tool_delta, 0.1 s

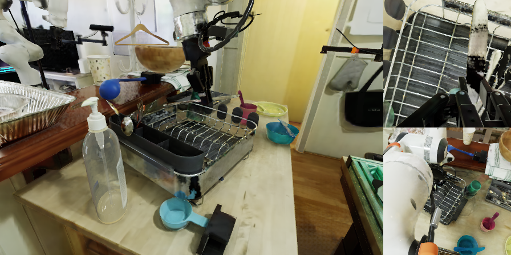R 49 179 547, 25 96 -12, -41 0 -91, 18. Camera 380, 2 44 90, 100 -4 0

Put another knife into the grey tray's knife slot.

R508457490512494483482
